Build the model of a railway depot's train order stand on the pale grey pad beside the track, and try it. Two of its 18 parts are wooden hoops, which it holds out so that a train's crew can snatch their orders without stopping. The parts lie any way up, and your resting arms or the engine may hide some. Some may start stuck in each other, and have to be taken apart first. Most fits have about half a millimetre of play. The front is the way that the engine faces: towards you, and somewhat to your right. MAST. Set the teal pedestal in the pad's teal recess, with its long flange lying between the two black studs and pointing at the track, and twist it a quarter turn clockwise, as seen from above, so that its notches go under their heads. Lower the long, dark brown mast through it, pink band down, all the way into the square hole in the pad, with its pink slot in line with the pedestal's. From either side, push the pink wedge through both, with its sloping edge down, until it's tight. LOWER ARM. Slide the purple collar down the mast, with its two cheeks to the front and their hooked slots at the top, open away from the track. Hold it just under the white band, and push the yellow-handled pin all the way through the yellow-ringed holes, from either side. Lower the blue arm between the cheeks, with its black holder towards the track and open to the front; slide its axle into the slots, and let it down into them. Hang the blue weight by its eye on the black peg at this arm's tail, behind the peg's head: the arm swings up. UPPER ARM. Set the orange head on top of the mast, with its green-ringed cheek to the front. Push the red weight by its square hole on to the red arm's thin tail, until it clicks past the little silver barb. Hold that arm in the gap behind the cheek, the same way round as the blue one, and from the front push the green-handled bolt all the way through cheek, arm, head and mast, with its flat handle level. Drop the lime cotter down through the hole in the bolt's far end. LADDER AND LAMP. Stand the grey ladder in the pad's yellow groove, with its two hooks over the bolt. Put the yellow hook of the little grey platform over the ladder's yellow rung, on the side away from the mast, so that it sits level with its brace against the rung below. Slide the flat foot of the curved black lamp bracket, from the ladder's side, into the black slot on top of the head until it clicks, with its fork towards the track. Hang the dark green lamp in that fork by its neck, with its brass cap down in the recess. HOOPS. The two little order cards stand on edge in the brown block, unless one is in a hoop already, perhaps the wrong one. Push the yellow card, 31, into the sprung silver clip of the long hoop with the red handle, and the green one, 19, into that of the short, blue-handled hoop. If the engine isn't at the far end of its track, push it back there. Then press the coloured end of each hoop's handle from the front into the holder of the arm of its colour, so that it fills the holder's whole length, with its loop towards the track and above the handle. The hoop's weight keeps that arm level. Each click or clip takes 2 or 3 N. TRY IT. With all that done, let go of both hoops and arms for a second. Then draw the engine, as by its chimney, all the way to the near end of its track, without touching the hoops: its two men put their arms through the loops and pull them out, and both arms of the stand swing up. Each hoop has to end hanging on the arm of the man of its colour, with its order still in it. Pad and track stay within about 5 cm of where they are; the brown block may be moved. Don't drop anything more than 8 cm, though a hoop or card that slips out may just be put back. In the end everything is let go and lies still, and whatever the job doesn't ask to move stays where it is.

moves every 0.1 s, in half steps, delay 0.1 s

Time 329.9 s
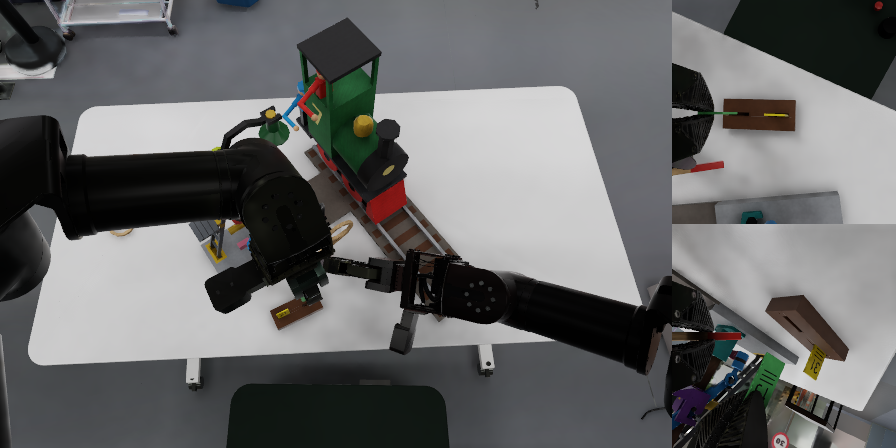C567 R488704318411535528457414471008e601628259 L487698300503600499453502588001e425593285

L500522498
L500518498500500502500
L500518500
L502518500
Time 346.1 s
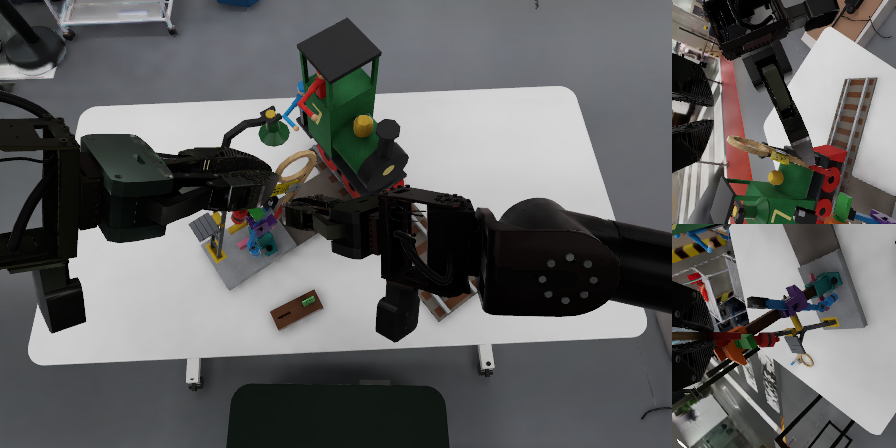C567 R482643320430555545429450451008e609602265 L484603311570558542435526572014e374578240

R472480529508502502493e475514521 L480474567506490483500
R477494524 L477486573506490483500
R479500522 L475496572506490483500
R485500513 L475504572506490483500
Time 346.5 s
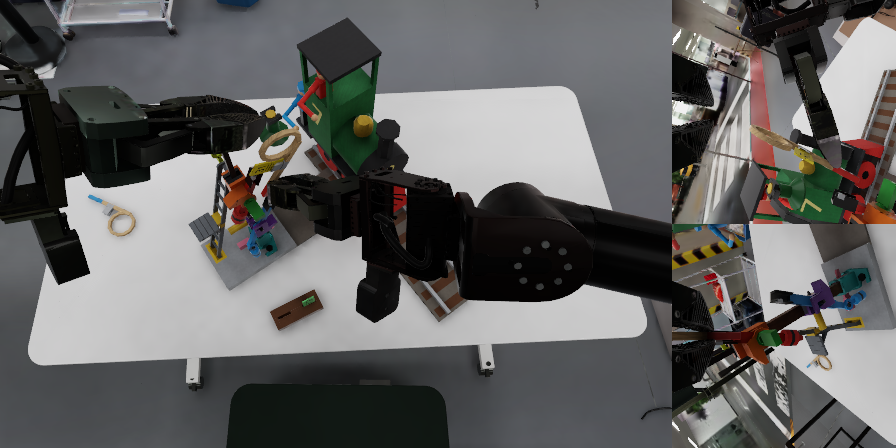C567 R477640327431553549428452450008e605603268 L481597324574547549435531569014e373580240

R491498502 L473512572504490482500
L473518572504490482500
L483514543502494490500
L486528538502494492500
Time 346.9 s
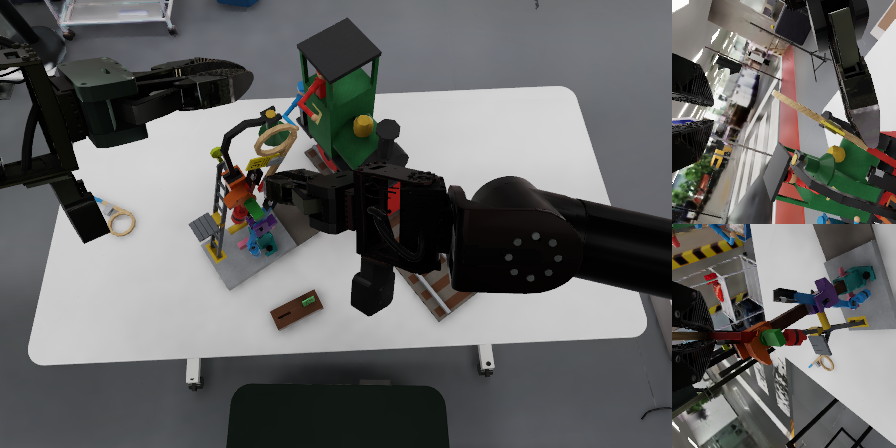C567 R476640328431553549428452450008e603603270 L476598338575536555434536566014e373584240

L484532550504494489500
L480546555502492488500
L486534536500494492500
L494534519499498494500
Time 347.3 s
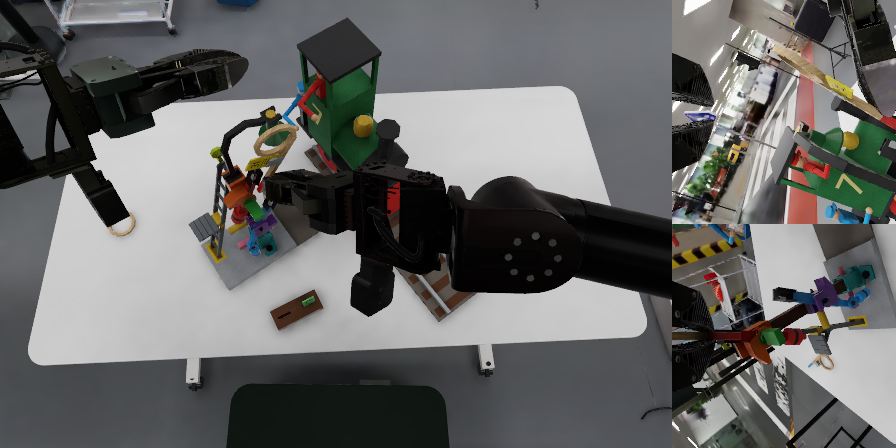C567 R476640328431553549428452450008e603603270 L473603347575529559434539565014e373587241

L494534517
L495540515500498498500
L496530511
L496526507500498498500
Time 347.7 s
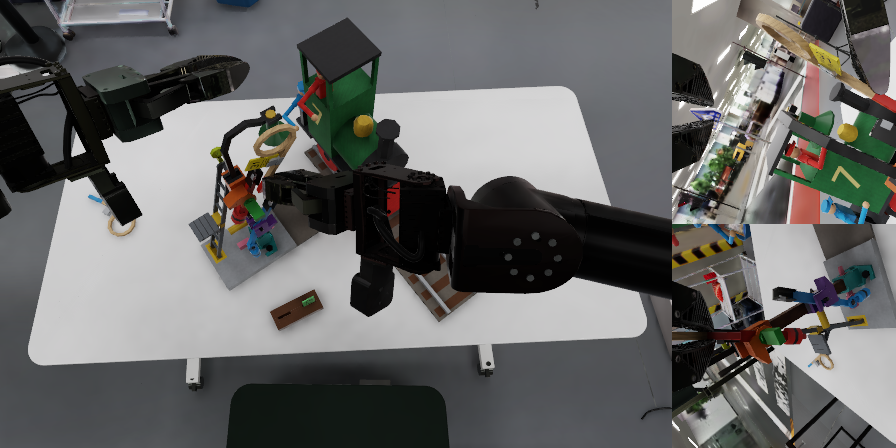C567 R476640328430553549428452450008e603603270 L472609350575526561435540564014e374589242

L498520508
L499520506498500498500
L498516508
L496518507500498498500
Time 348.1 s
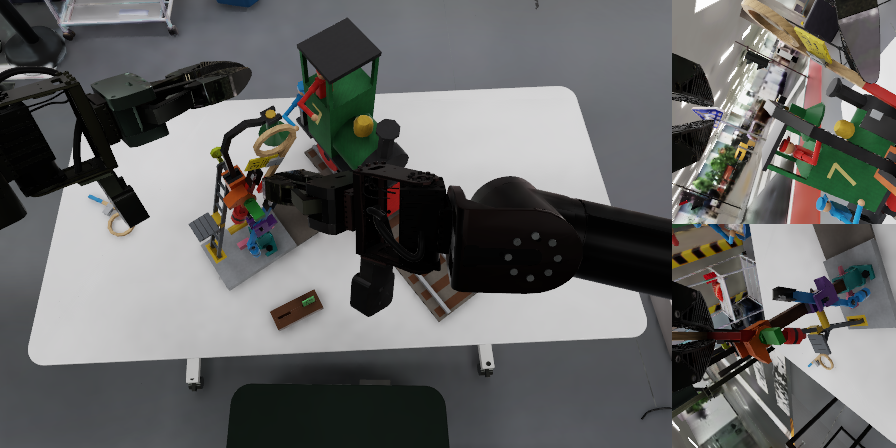C567 R476640328430553549428452450008e603603270 L472612352575525561435541564014e374590242

L496516507
L500514502
L500506500
hold
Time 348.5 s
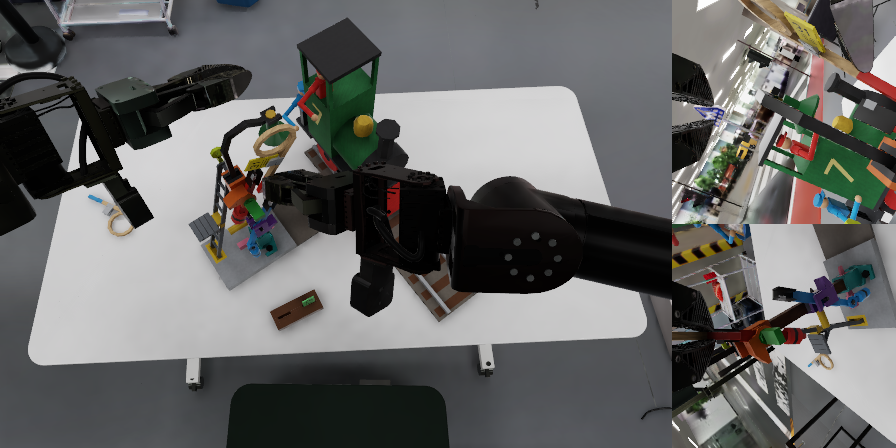C567 R476640328430553549428452450008e603603270 L472614353575524562435542563014e374591243

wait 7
R499502506
R496502511
R495502515
R493502515
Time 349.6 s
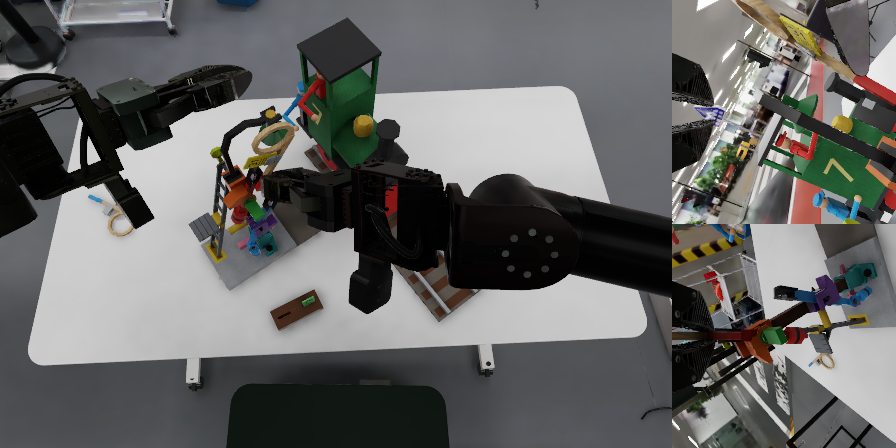C567 R475640329430552549429452449008e602603270 L472615353575524562435541563014e374591243

R493502513
R493504513
R493504513
R493504515
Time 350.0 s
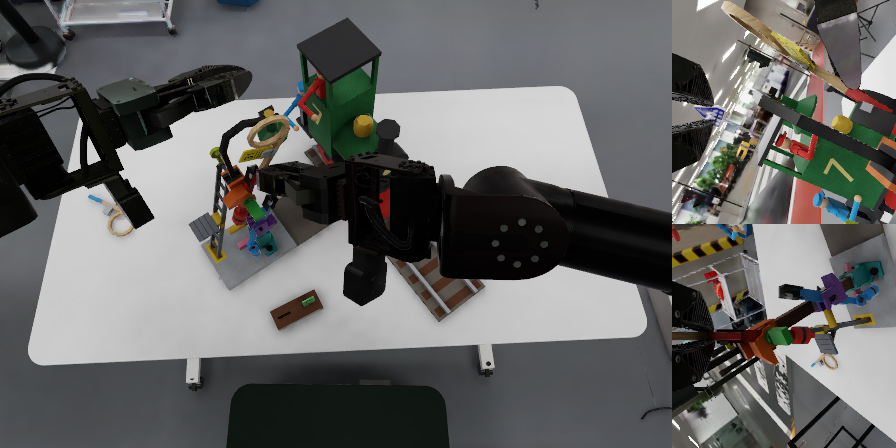C567 R474640331430552549429452449008e601603272 L472615353575524562435541563014e374591243

R501508515491500513493
R512514513483500525493
R523520517478502528493
R523522517478504528493
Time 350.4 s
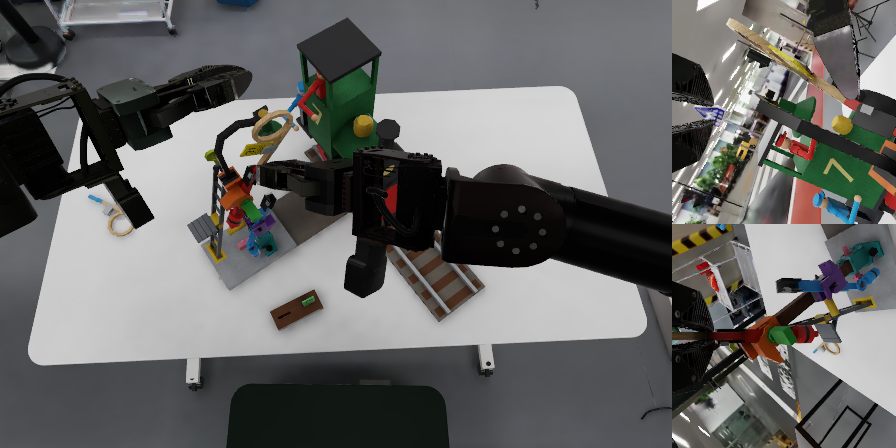C567 R473641333424547544436440452008e601605270 L472615353575524562435542563014e374591243

R521522517478504528493
R520524514478502528493
R520526514478502526493
R518526512478502526493
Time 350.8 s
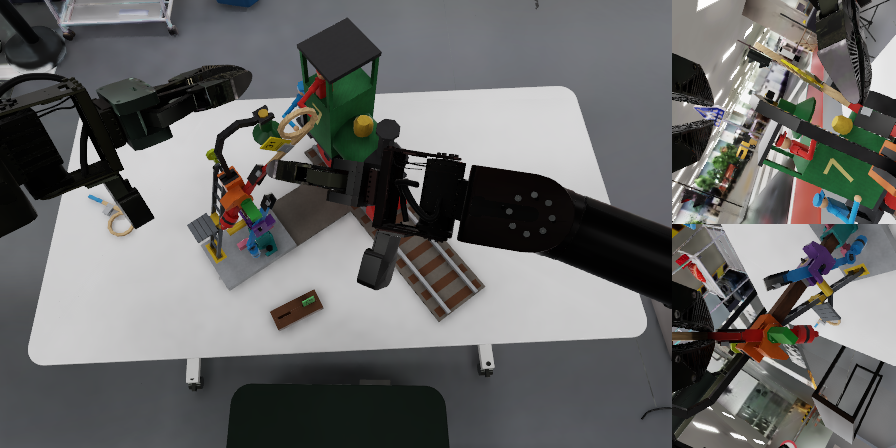C567 R476644335415537537450421463008e604610267 L472615353575524562435542563014e374591243

R516528511478502528493
R514530511476504528493
R514530509476504528493
R511530506478502528493
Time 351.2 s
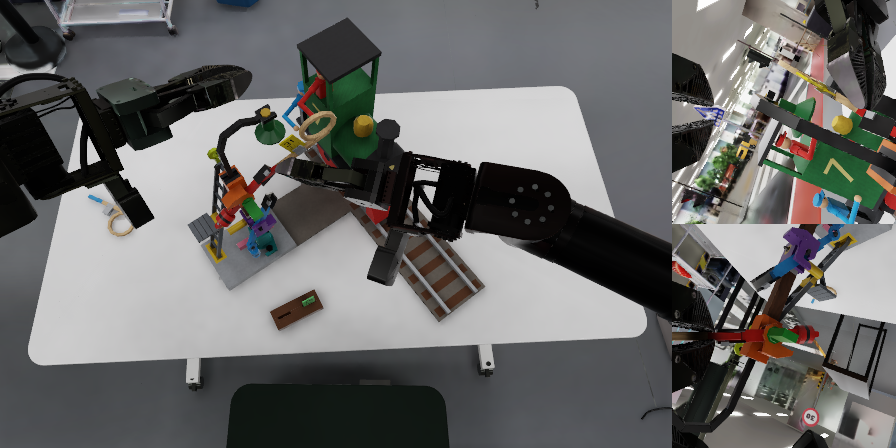C567 R478648337409524533468408477008e604615264 L472615353575524562435542563014e374591243

R507532506478500528493
R505532503478500526493
R501530506479502524493e478540496
R498528508481502521493e474538499
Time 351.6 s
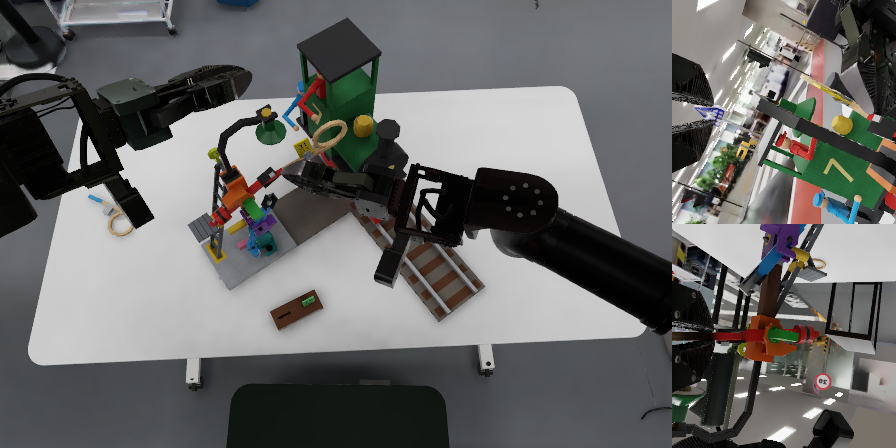C567 R479652337405510531487401491008e602620264 L472615353575524562435542563014e374591243

R495518513489502512493
R493512515
R492506517
R493506515
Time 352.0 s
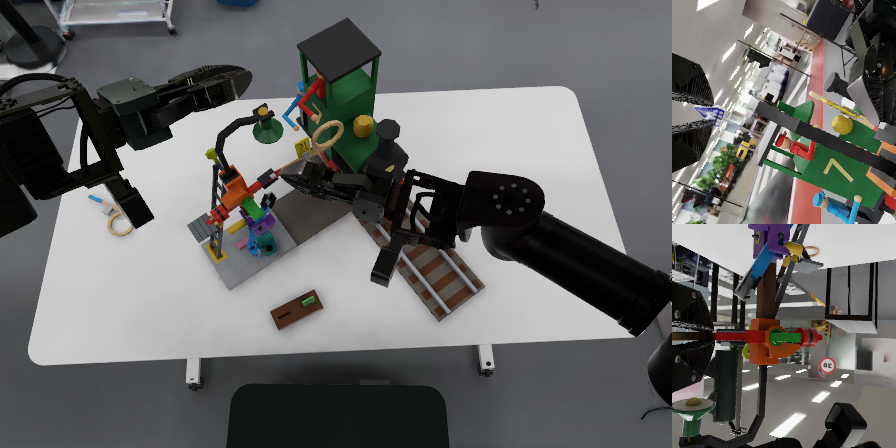C567 R478655339405504531495400498008e598625264 L472615353575524562435542563014e374591243

R496504509
R499504504500506498493
R502504500500512498493
R507504495500516500493
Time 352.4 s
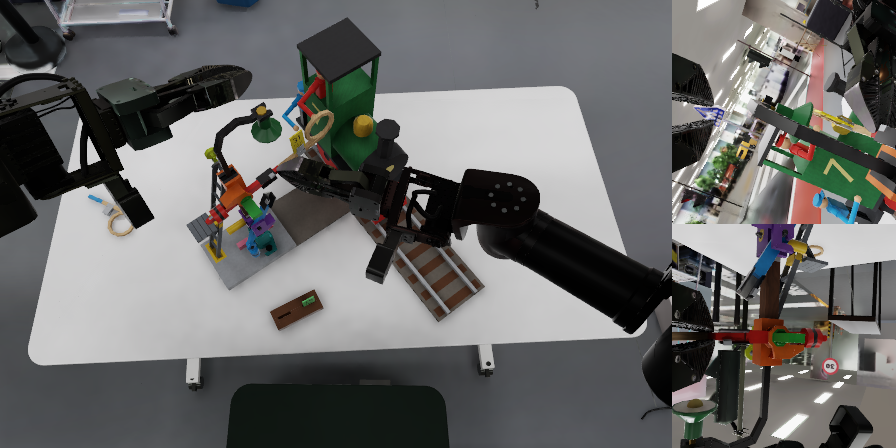C567 R477655341406505533494400497007e597625264 L472615353575524562435542563014e374591243

R507504493500516500493
R505504495500508500493
R503504496
R504504501
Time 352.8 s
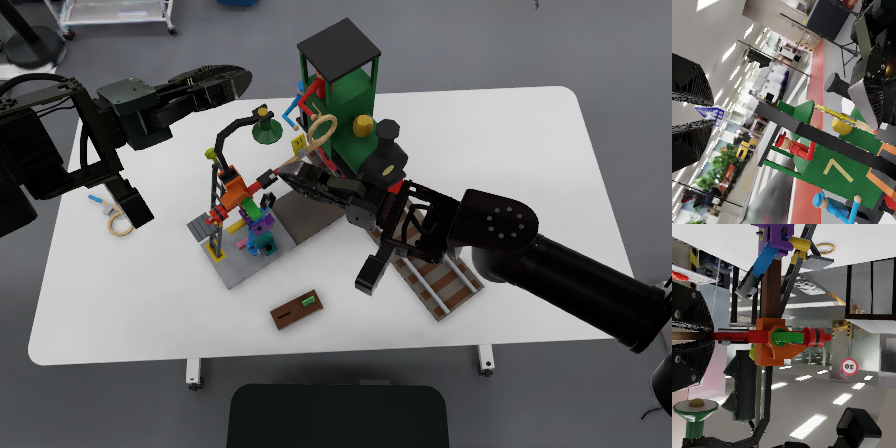C567 R478655340409504540495400498007e600627261 L472615353575524562435542563014e374591243

R504504501
R504504501
R504504501
R502504500
R502504500
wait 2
R502502500500500500514 L484520519492490498540
R502502500500500500514 L470540537485480495540
R500502500500500500512 L472540535485482495540
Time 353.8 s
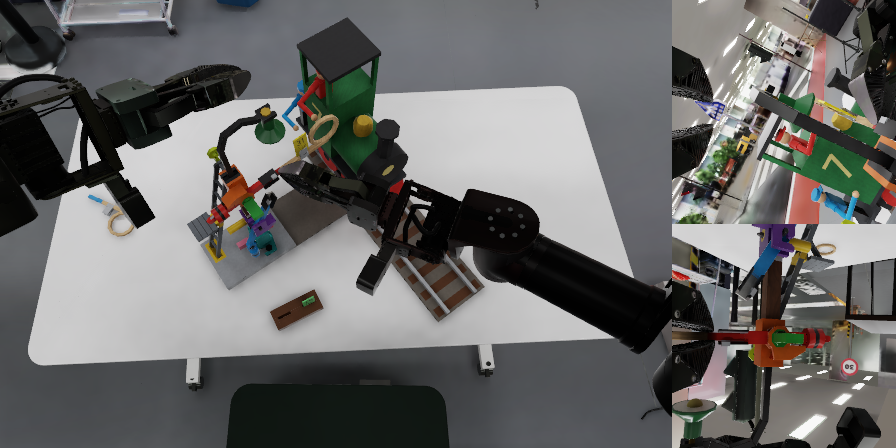C567 R478655340409504541494400498012e600627261 L469617355572525564432544559031e374591243

R498498498500500500505 L473542531484484497532
L466546538482480498521
L471542533484482499512
R511498494 L472544529484482497500
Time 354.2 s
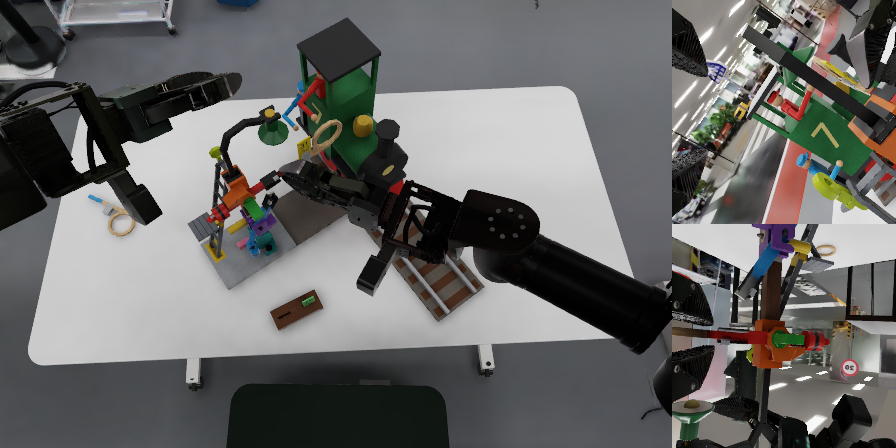C567 R478655340409504541494400498020e601627260 L463625362564532570426551544069e375592245

R525498489 L465550530482478496500
R527498489 L466550526484482499500
R538498485 L469548522484482499500
R549494479 L461554523482480500500
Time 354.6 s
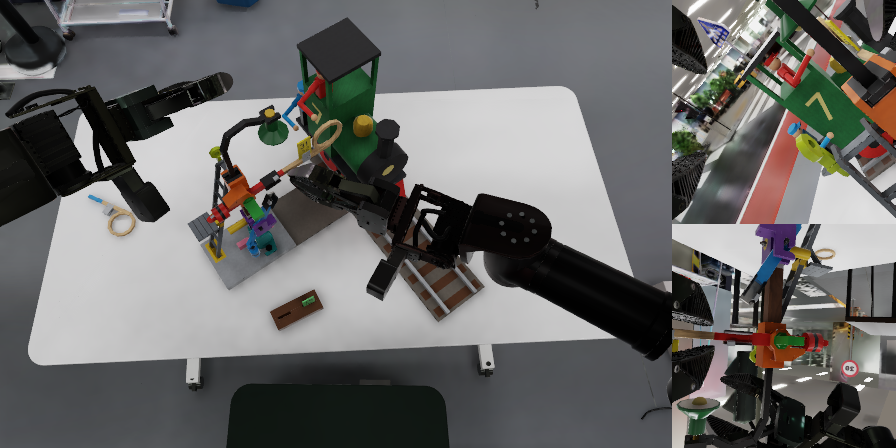C567 R482655338409505540494400498020e604626258 L456634368554539574422557527072e376594247

R551496482 L466552517484482501500
R527496489 L464552517484482501500
R507496495 L462556515482480500500
R500496500 L463552513484482501500
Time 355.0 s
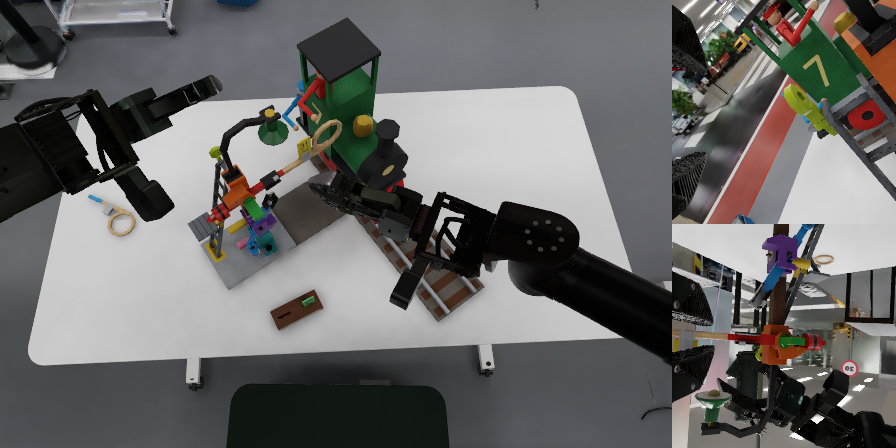C567 R490655335409505541494400498020e609623254 L448645371544548576419558509072e377595249

R500496502 L462552508484482501500
R500496502 L458556508482480500500
L460554504484482501500
L461552500483482503500
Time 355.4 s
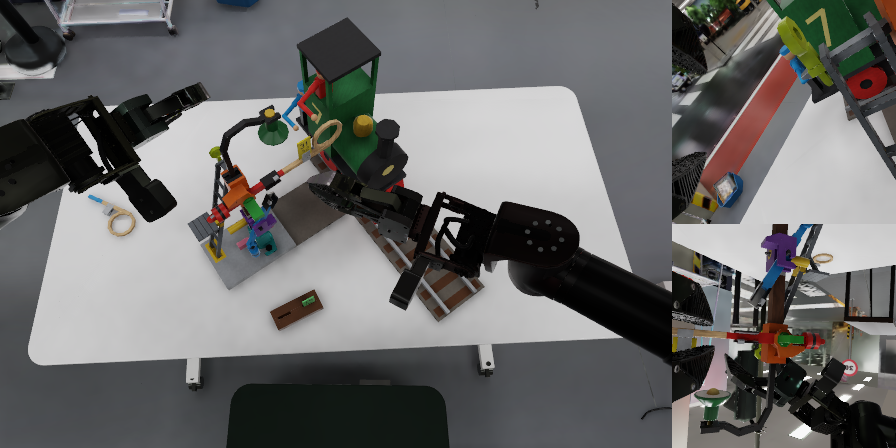C567 R490655335409505541494400498020e609623254 L440656373533557575419558492072e379597251

L457556499481480502500
L462552498483482503500
L458552493483482503500
L457554491481482502500
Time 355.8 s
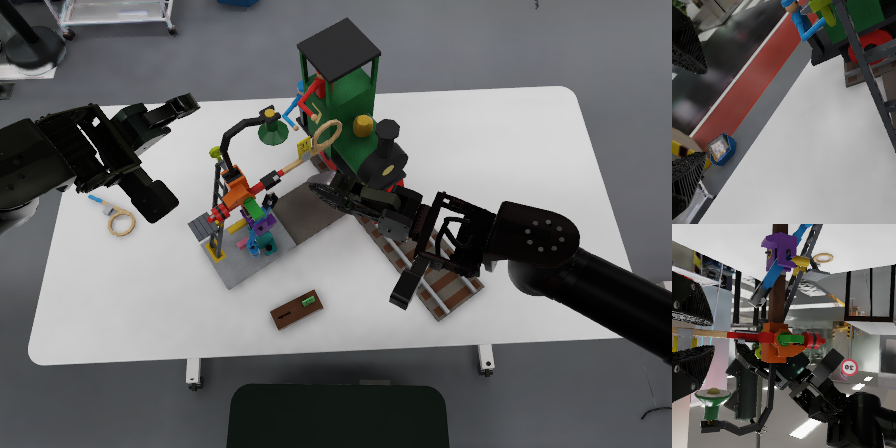C567 R490655335409504541494400498020e609623254 L431666373522567571420554474072e380598253

L459550492483482503500
L460548488483482505500
L457552483481482504500
L460546484483482503500
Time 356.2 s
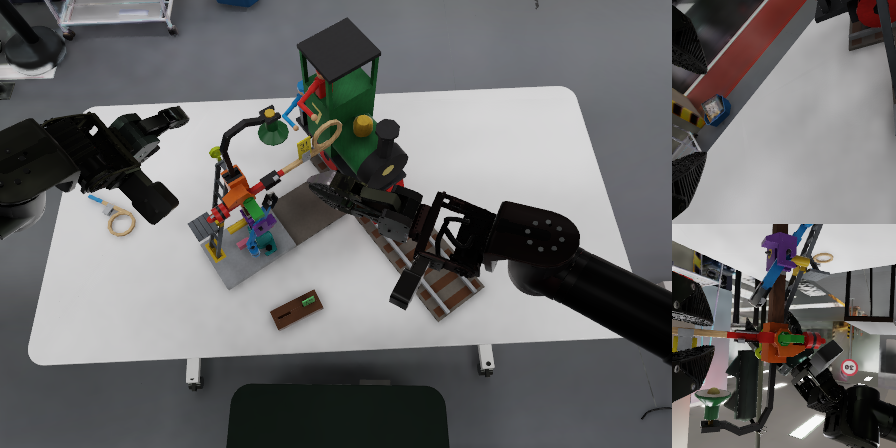C567 R490655335409504541494400498020e609623254 L422676370511576564423548457072e381599254

L457546481483482505500
L456548475481482504500
L460542477483482505500
L460542475483482505500
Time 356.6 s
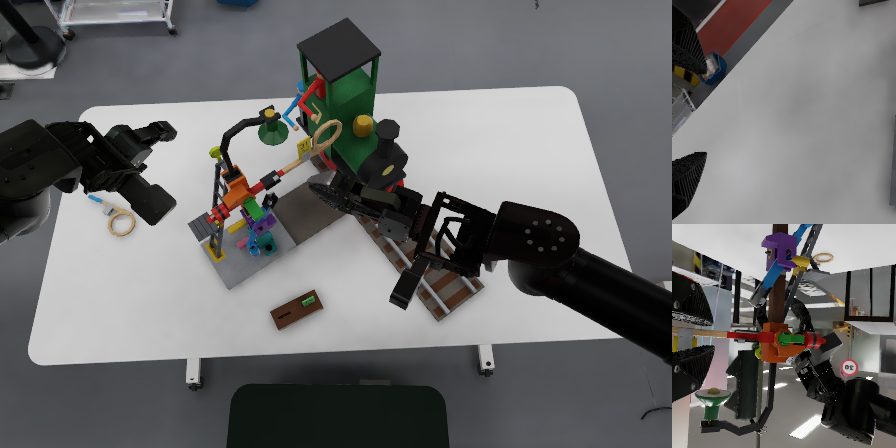C567 R490655335409504541494400498020e609623254 L413685366501583555429539442072e382601255

L459544471481482504500
L461538472483484505500
L461534470483482505500
L459538463480480506500
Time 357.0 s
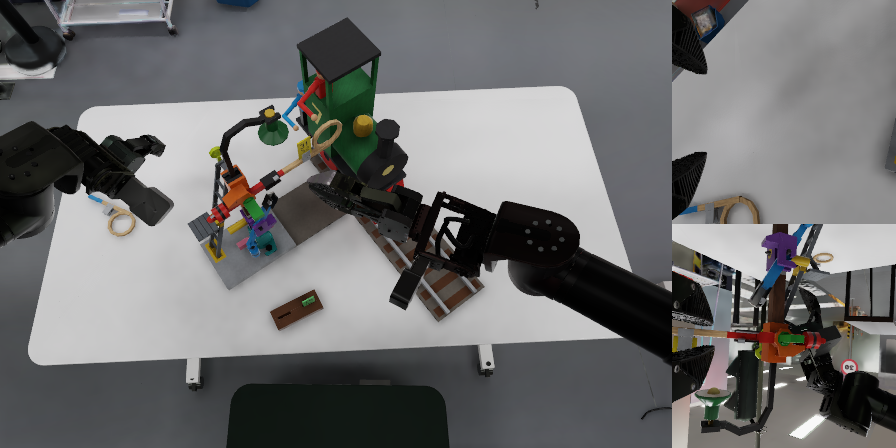C567 R490655335409504541494400498020e609623254 L404693360492589544435529429072e383602256

L464532468485484505500
L466530465483484505500
L458532457480478506500
L466526466485482505500
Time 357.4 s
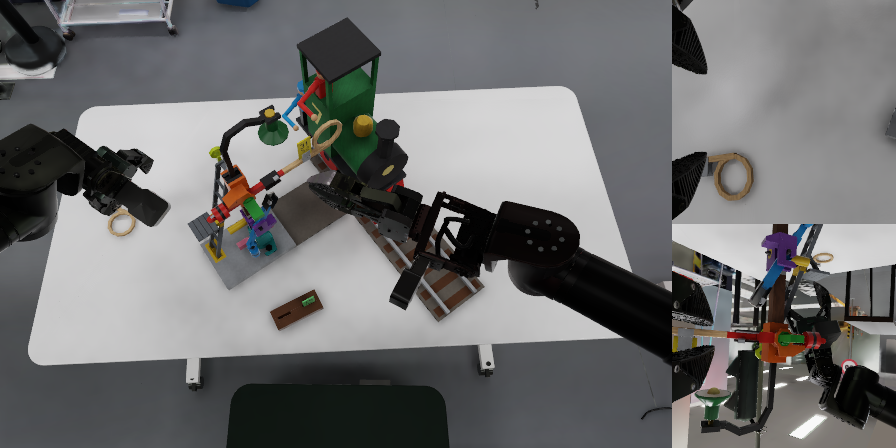C567 R490655335409504541494400498020e609623254 L396700353483594531445517418072e384603257

L470524465485486503500
L471522463483484505500
L470520465485484505500
L484514478489490502500
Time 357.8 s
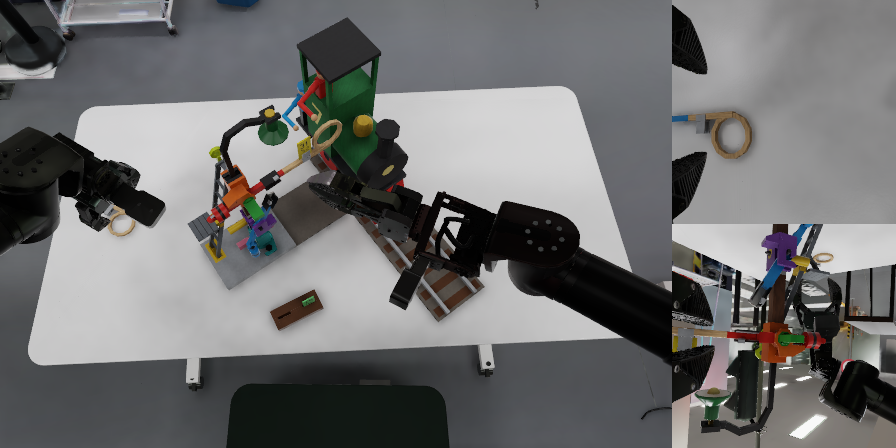C567 R490655335409504541494400498020e609623254 L389704345477596518454505411072e385605258

L488518487494494501500
L491522494
L495524495498498502500
L495518495
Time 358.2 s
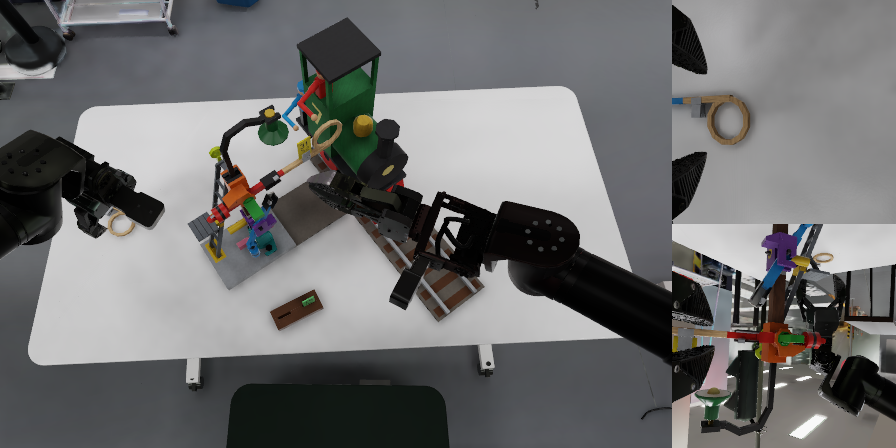C567 R490655335409504541494400498020e609623254 L386708343475596513458501409072e386606259

L498514498498498500500
L495514497
L496514497
L496516497496500499500
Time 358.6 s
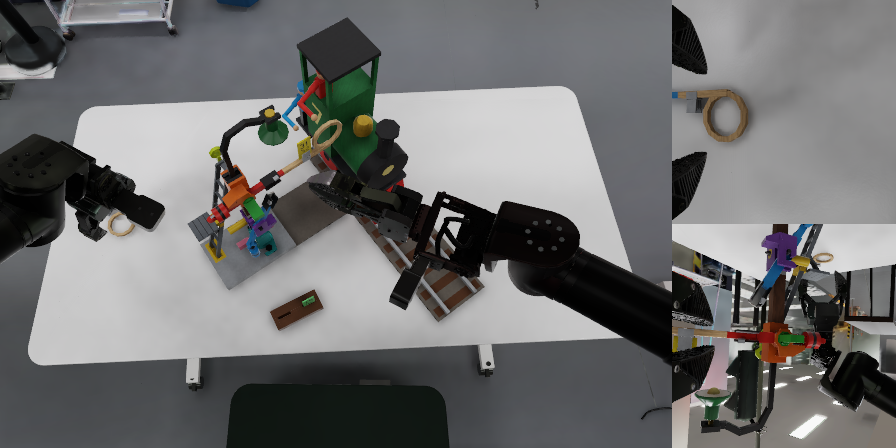C567 R490655335409504541494400498020e609623254 L385711343474596512459501409072e387607260

L500510498
L502504500
hold
hold
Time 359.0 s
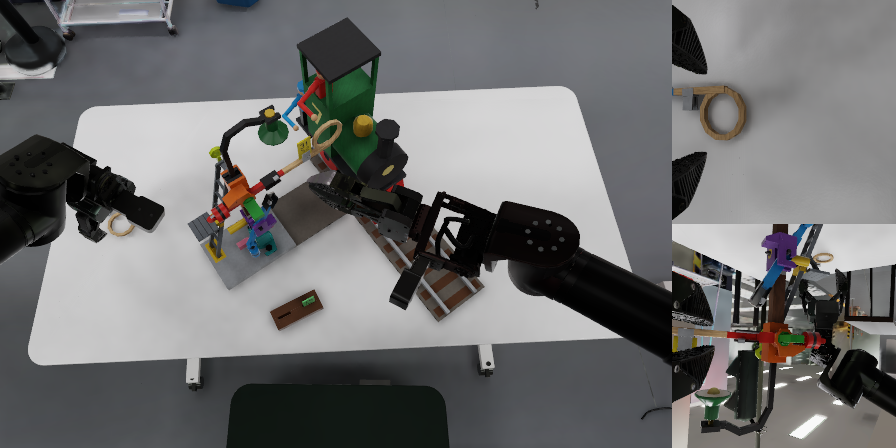C567 R490655335409504541494400498020e609623254 L384712342474596511459499409072e388608261

L504500499
L504500499
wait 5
L498512502
L496522501
L494524501
L494520501
L496512501
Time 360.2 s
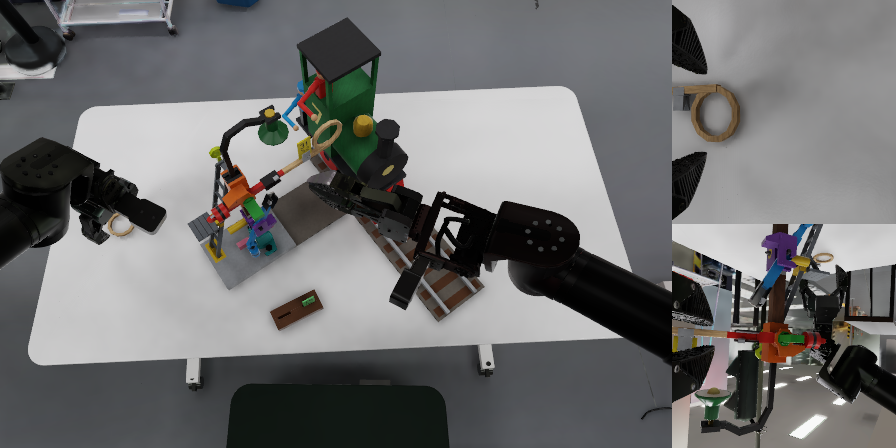C567 R490655335409504541494400498020e609623254 L384716343475596511459499409072e389609262

L494512501
L494514501
L494516501
L496514501
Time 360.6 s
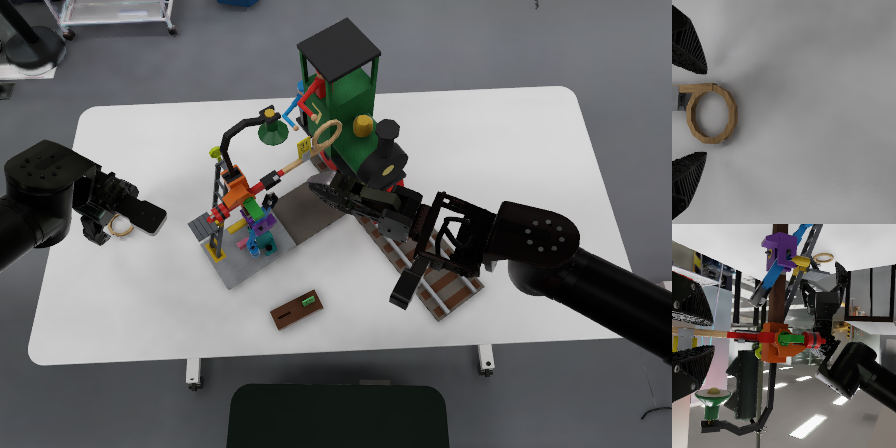C567 R490655335409504541494400498020e609623254 L383718343475596511459499409072e391611263

L498508502
L498504500
hold
hold
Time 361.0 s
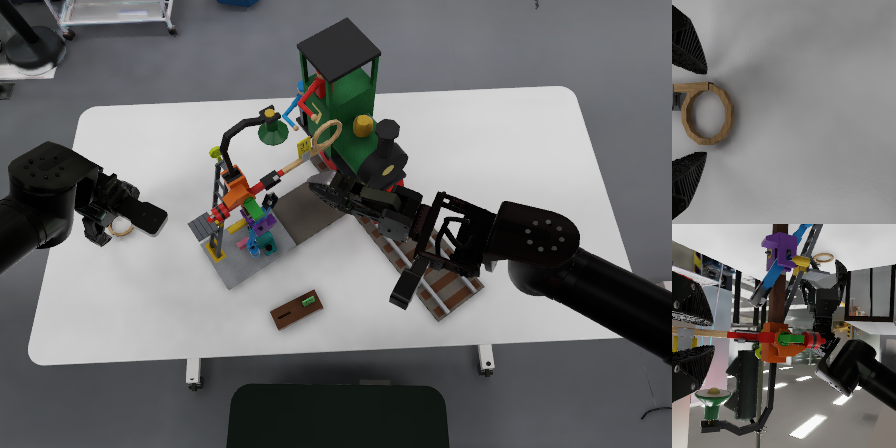C567 R490655335409504541494400498020e609623254 L383719343475596510459499409072e391611263

L498500500502500500460
L498500500502500500460
L496500499500498500460
L496500499500498500460
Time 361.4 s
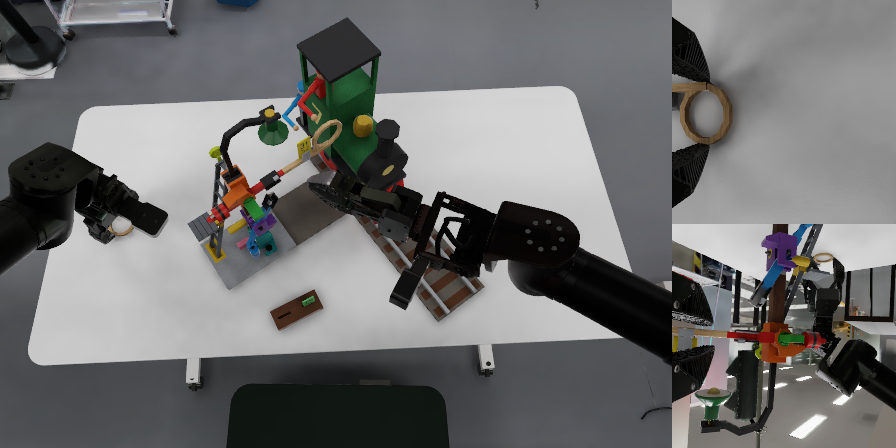C567 R490655335409504541494400498020e609623254 L383719343475596511459500409057e391611263

L498500500500500500460
L502502500500500500460
L502500500
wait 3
L502470498
L503442496
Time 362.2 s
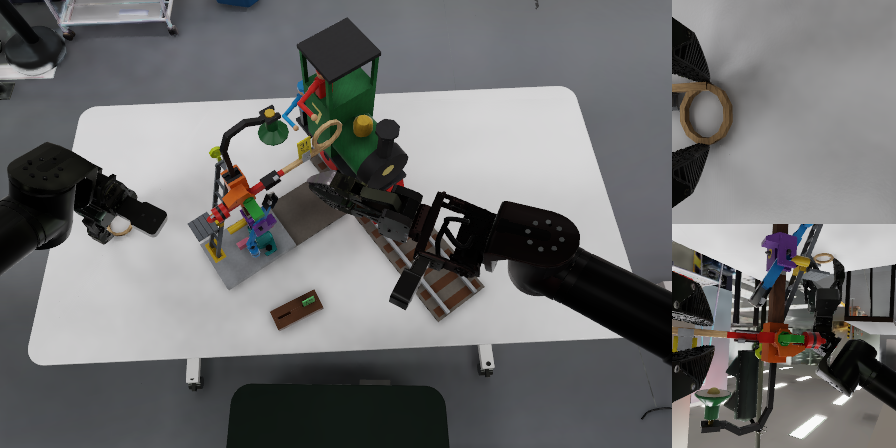C567 R490655335409504541494400498020e609623254 L383719342475596510460499409057e391611262

L499448506
L516458491504500489490
L535462468504502480490
L539452461504502478490
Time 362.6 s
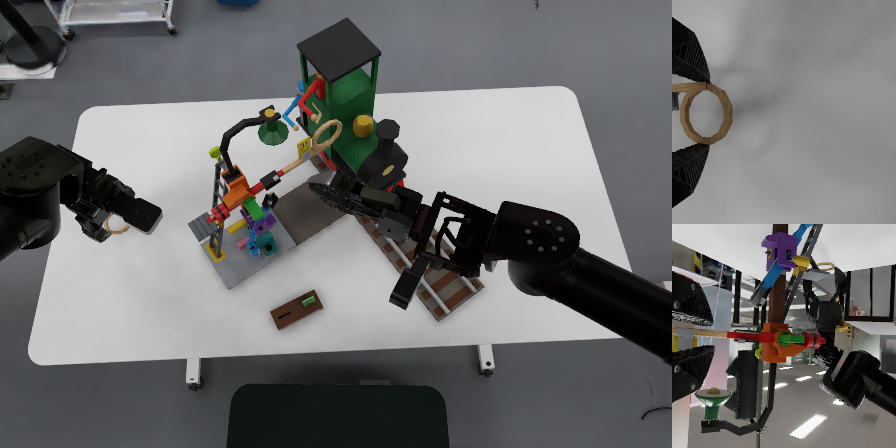C567 R490655335409504541494400498020e609623254 L386711340480597511459502409057e386607258

L523470478504500489490
L527472477505500487490
L540468465504500480490
L543462458505500476490
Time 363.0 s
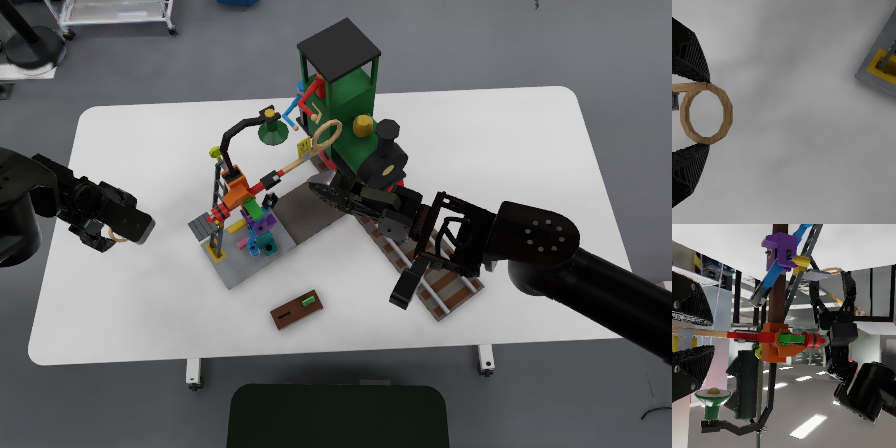C567 R490655335409504541494400498020e609623254 L393705333491599513459509409057e379603249

L530472475503502484490
L530472473503502484490
L542466466504502480490
L545460458504500478490
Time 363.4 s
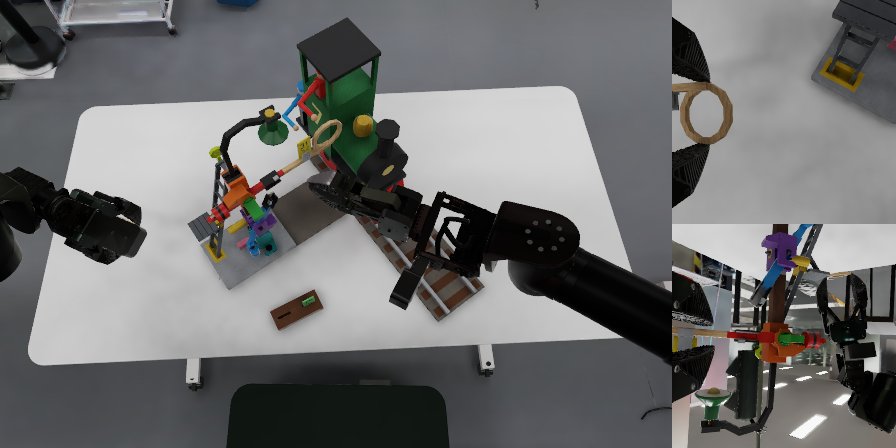C567 R490655335409504541494400498020e609623254 L401699326505599515459516410057e374600241

L528472473505500485490
L530472473505502485490
L540468463504502480490
L548462457504502478490
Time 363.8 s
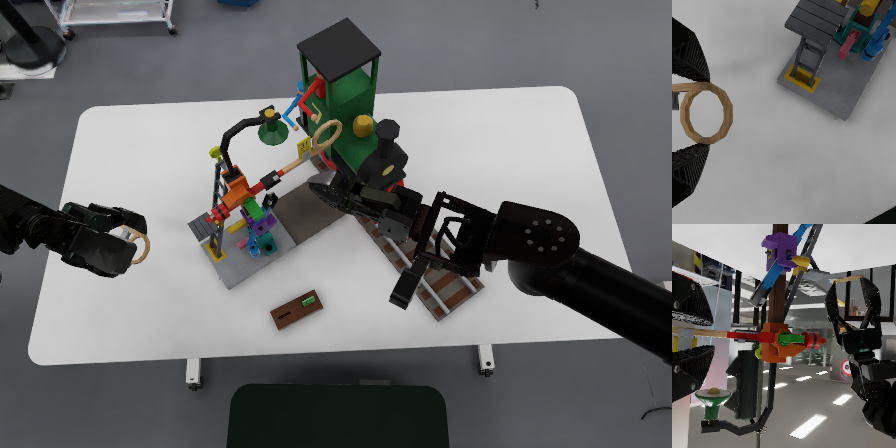C567 R490655335409504541494400498020e609623254 L409694319517597518461523411057e371598232

L528472473503500484490
L532474474503500484490
L543470468504502480490
L553466460505504476490
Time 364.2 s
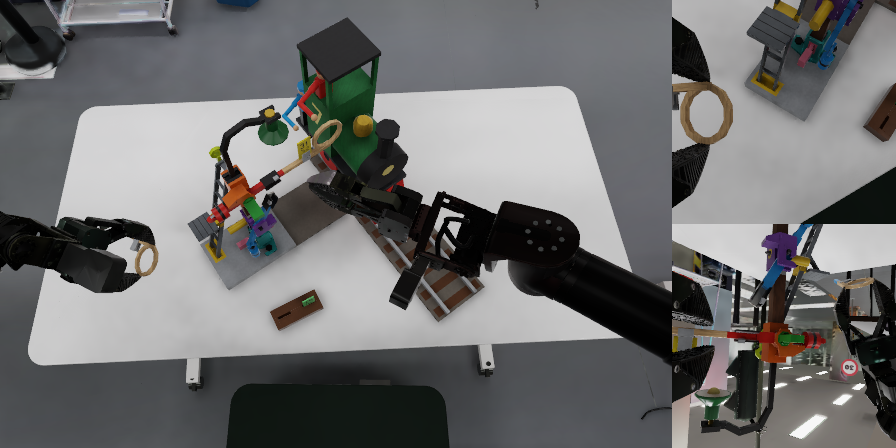C567 R490655335409504541494400498020e609623254 L417688312530593519463530412057e369596224

L532476474503500484490
L535482477503502484490
L552478474504504480490
L562478466503504476490
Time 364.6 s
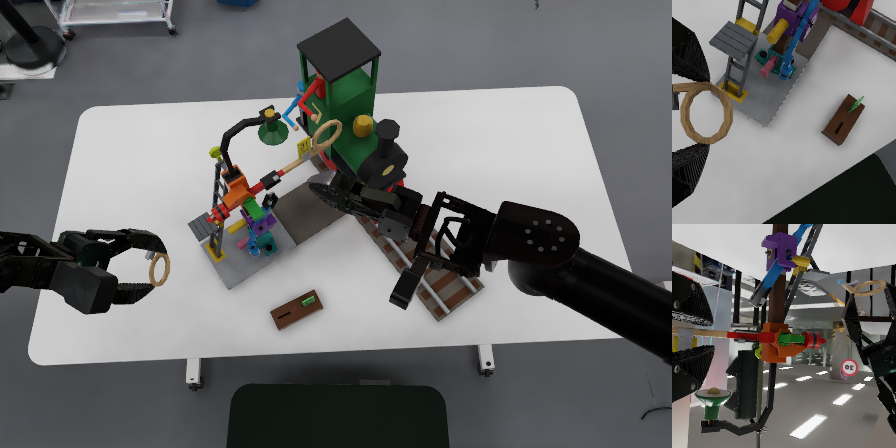C567 R490655335409504541494400498020e609623254 L427683306543588521466537414057e368594218

L541484478501502484490
R505518497490500500500 L541490482501504486490
R509534494480500500500 L559488483504504480490
R514546493476502499500 L572488478503506476490
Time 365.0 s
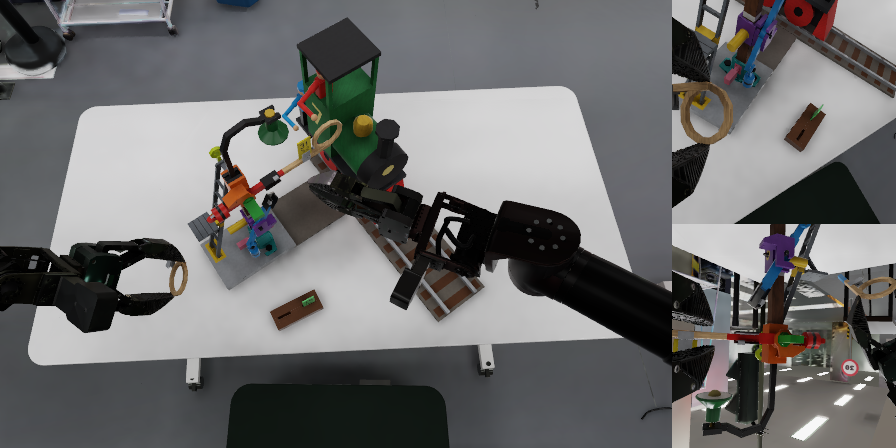C567 R490656335409506540494400502020e609623254 L437680302554581522469543415057e368594216

R509534496484500499500 L546494483501504484490
R510532492484500501500 L549496492503506486490
R512536490479500502500 L564496495504506482490
R511542484475500501500 L575498491502508478490
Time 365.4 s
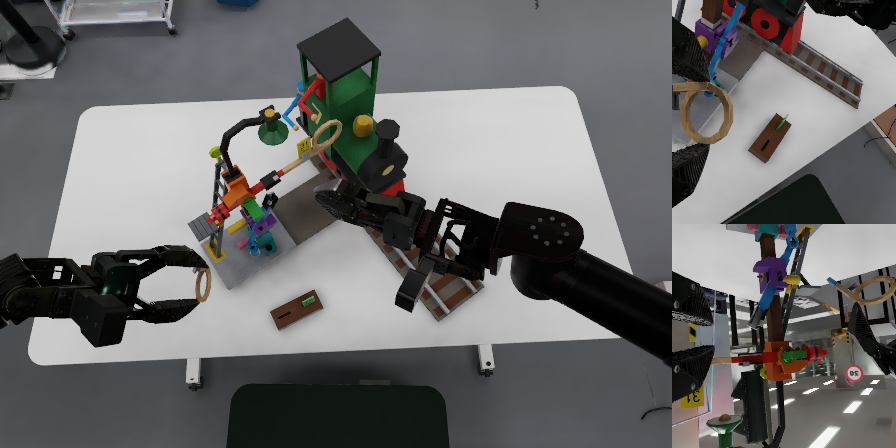C567 R492663333409511540495401516020e609624254 L449678299565573522472549418057e368595218

R510532490484500501500 L549500492501506486490
R511528486484498501500 L547504498502506488490
R516532483479498502500 L563502503504506482490
R519538479477500503500 L574504497504510480490
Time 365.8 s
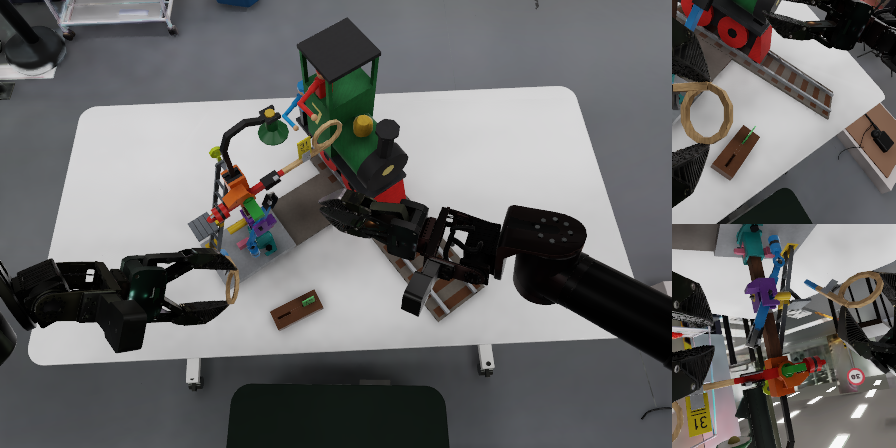C567 R494668331408515537496404529020e609624253 L461678298574564520475554420057e369598223

R515528487483500503500 L547504498502506488490
R518528483483500503500 L547504498502506488490
R521526478479498504500 L561502500504506482490
R526534471476498505500 L575504495502510480490
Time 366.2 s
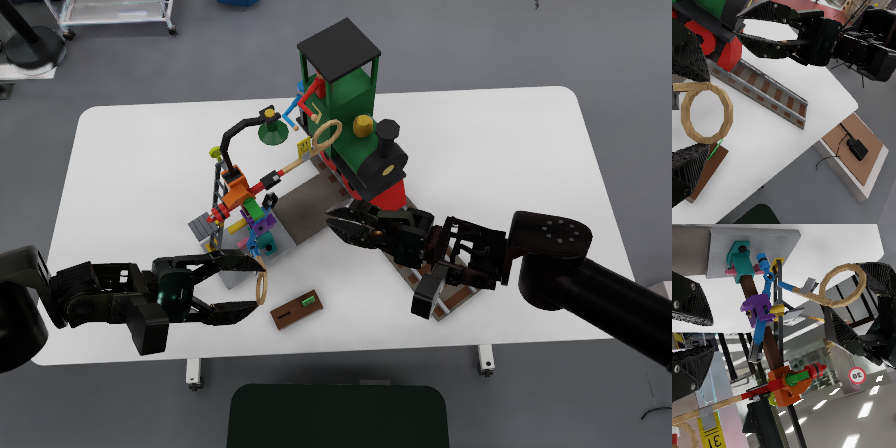C567 R496673327407517534499409542020e609625252 L473678298582555518477559422057e371601231

R520524484485500503500 L548506496502506488490
R522524480485500505500 L549506500502506488490
R528522471480498508500 L561504500503506484490
R537532467476498507500 L576504497504510480490
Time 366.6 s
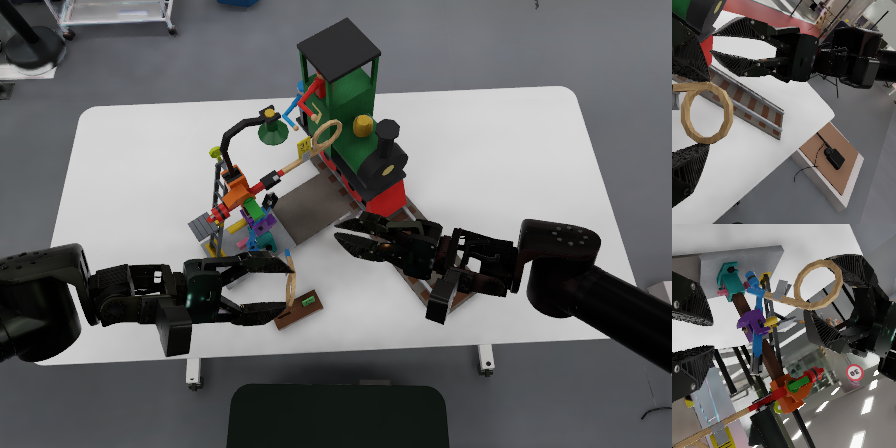C567 R500677322406517530502415553020e610626250 L485679298588545515481563425057e374606239

R527524477485500505500e506510483 L550504496502506488490
R529518477487500505500e506510481 L541506498502506490490
R532512474486500507500 L543502501502504488490
R535516477487502505500 L545504499502506488490
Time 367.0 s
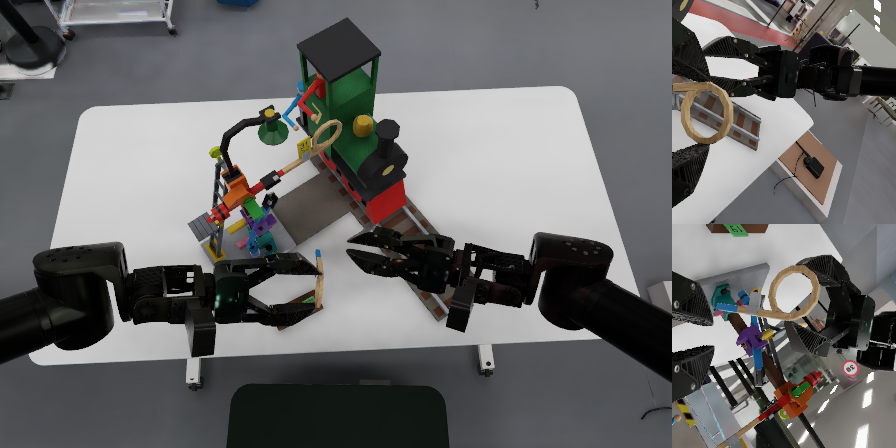C567 R506680317405515527506422563020e611627248 L496679297593535512484566427057e379611247

R529514479491500504500 L537502499502504490490
R522512480491500504500 L528502504502504492490
R519510488493502503500 L522500501501504494490
R515510487493500503500 L518500504
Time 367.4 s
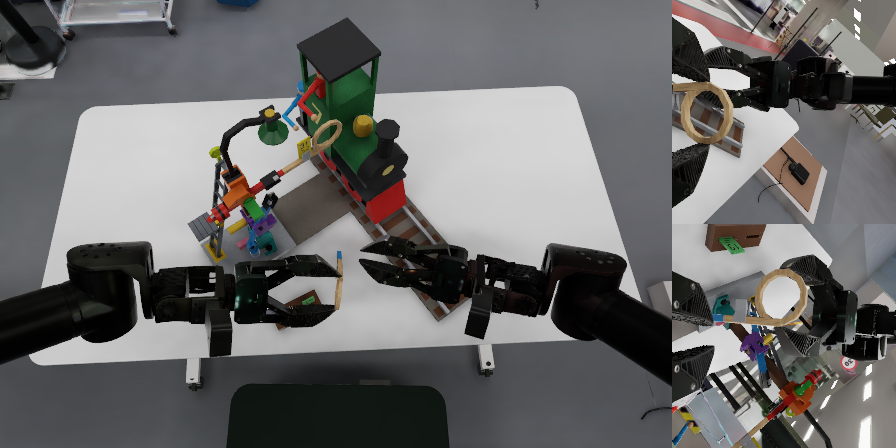C567 R511682313405513527509427567020e612627246 L503679297595529509486568428057e384615251

R512506492 L512500502503500496490
R501510494496500501500 L505500503
R493508493495500503500
R490512488493500505500
